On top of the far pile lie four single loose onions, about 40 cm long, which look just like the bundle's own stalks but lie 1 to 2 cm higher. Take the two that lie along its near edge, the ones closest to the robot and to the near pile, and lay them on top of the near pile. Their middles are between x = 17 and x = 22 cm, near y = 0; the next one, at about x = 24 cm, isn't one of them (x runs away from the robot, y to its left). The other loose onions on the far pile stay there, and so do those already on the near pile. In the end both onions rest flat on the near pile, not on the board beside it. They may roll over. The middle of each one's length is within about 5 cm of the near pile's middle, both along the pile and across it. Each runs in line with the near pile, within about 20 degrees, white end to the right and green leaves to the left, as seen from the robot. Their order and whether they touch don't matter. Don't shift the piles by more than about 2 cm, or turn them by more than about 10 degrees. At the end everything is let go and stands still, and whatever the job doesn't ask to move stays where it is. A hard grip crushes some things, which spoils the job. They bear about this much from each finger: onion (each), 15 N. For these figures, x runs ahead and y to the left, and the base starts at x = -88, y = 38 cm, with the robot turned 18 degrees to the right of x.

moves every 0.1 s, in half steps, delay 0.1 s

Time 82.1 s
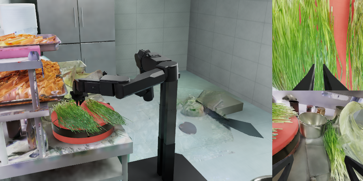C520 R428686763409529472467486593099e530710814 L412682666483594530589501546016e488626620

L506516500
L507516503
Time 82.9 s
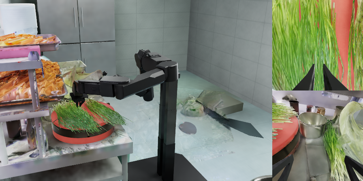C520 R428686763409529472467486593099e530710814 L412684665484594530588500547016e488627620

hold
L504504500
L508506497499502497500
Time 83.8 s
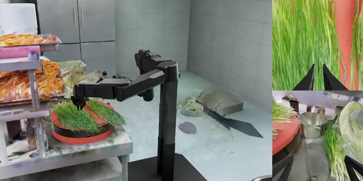C520 R428686763409529472467486593099e530710814 L414690665485594530589500545016e488630620

L497504501500498500490
L497502501500498500490
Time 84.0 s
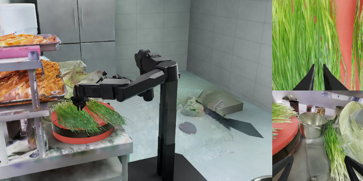C520 R428686763409529472467486593099e530710814 L414690665485594530589500545016e488630620

hold
hold
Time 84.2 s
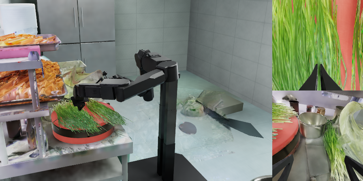C520 R428686763409529472467486593099e530710814 L414690665485594530589500546005e488630620

hold
hold
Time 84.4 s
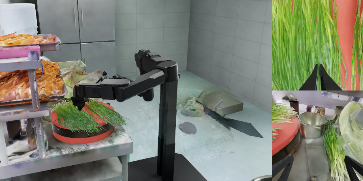C520 R428686763409529472467486593099e530710814 L414690665485594530589500546005e488630620

L499488502
L499474502
L502456507
L503438508
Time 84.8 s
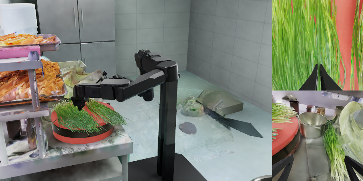C520 R428686763409529472467486593099e530710814 L414690665486594530588498547005e488630620

L508432512500504504500
L514440514500504506500
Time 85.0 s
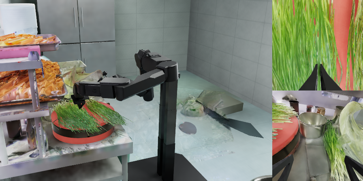C520 R428686763409529472467486593099e530710814 L415686666486595530588498547005e488628619

L512462509
L506474507
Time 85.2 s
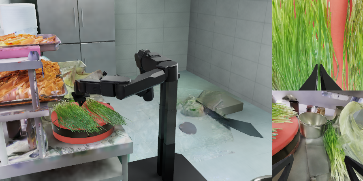C520 R428686763409529472467486593099e530710814 L416683667486595529588499547005e489626618

L500478504
L499478502
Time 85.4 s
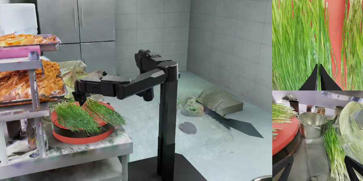C520 R428686763409529472467486593099e530710814 L416683667486595529589499546005e490626618

L499478502
L499478502
L499480502
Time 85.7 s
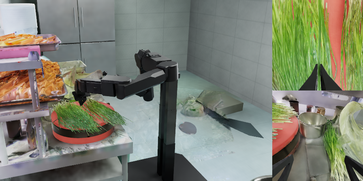C520 R428686763409529472467486593099e530710814 L416682667486595529589499546005e490626618

L500488500
L500496500
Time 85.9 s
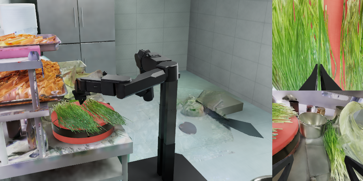C520 R428686763409529472467486593099e530710814 L416680667485594530589500546005e490625618

hold
hold
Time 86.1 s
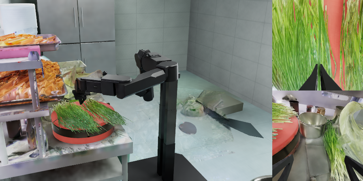C520 R428686763409529472467486593099e530710814 L416680667485594530589500546005e490625617

L521496508
L541496516500498500500
L577494529502498501500
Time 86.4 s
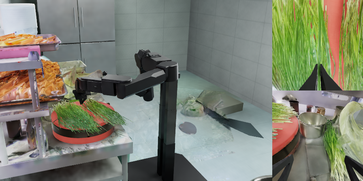C520 R428686763409529472467486593099e530710814 L418680668484594529588500548005e492625616

L597494543503500499500
L606500549501506498500
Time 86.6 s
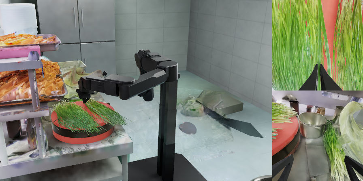C520 R428686763409529472467486593099e530710814 L424678669482594529586500552005e496625612

L597506550501504498500
L571524538
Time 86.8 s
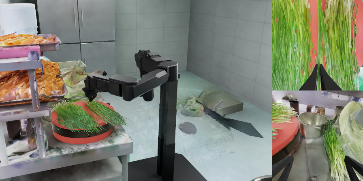C520 R428686763409529472467486593099e530710814 L433677673482594529585501552005e500625608

L555542525501506498500
L528550511
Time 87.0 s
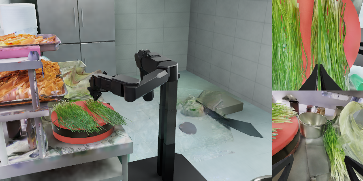C520 R428686763409529472467486593099e530710814 L439678676482594529586501551005e502626606

L517548506e500514500
L506540502e495510502
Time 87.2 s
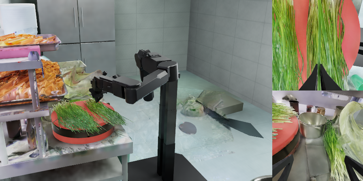C520 R428686763409529472467486593099e530710814 L441681677482594530586501551005e503627606

L505534498
L502524501499500497513
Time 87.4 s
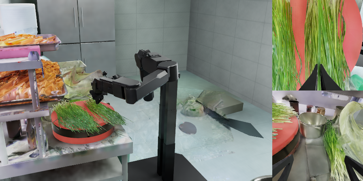C520 R428686763409529472467486593099e530710814 L441684677482594529586501550005e502628606

L504522501500500496513
L502518501501500496508
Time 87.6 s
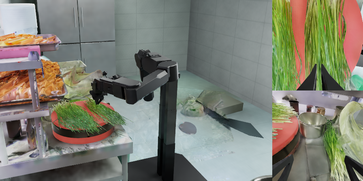C520 R428686763409529472467486593099e530710814 L441684677482594529586501550008e502628606

L502518501
L502518501
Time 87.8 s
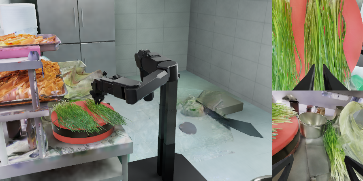C520 R428686763409529472467486593099e530710814 L441684677482594530587501550016e502628606

L503518499
L501512498
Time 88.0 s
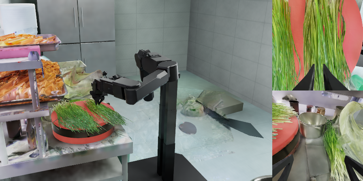C520 R428686763409529472467486593099e530710814 L442685678483594530587500550016e502629606

L498508499
L496504499
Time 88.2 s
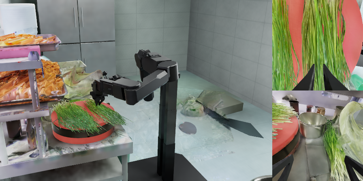C520 R428686763409529472467486593099e530710814 L442686678483594530587499550016e502629606

hold
hold
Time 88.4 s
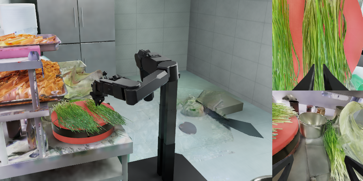C520 R428686763409529472467486593099e530710814 L442686677483594530586499550016e502629606

hold
hold
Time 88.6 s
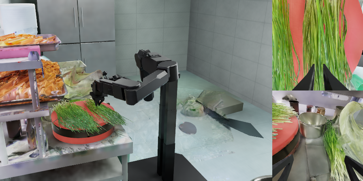C520 R428686763409529472467486593099e530710814 L442686677483594530586499551016e502629606

L500476500
L500452500
L500424504
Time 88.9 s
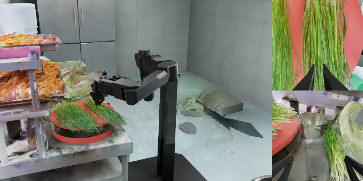C520 R428686763409529472467486593099e530710814 L442686677484594530586499551016e502629606

L501404509500500506500
L510402519499502508500
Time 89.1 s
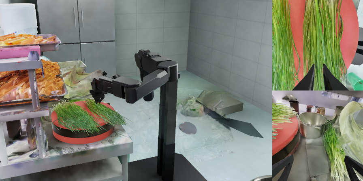C520 R428686763409529472467486593099e530710814 L442680677486594530585497552016e503626606

L522410526500506506500
L523432524500506504500
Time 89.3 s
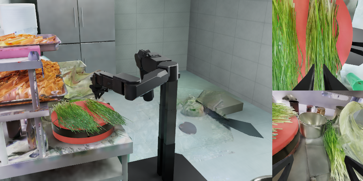C520 R428686763409529472467486593099e530710814 L443673678485594529585497553016e503622606

L515448516500504506500e507446503
L512470513e505458504
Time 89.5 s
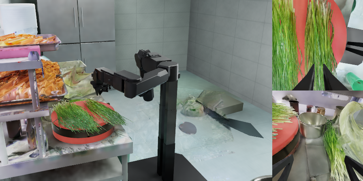C520 R428686763409529472467486593099e530710814 L444667680484594530585498552016e503618606

L510480502494504504500
L509490504
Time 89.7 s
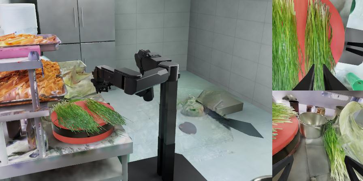C520 R428686763409529472467486593099e530710814 L444665680483594530585499552016e504615606

L511494506
L511494506
L511494506
